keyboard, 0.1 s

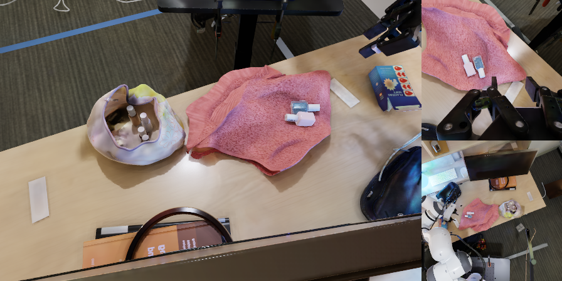R 318 403 428, -43 88 19, 39 -1 92, 49. Camera 607, 1 89 45, 100 -1 0

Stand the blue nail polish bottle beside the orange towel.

> a1 f7 s3 q1 x1
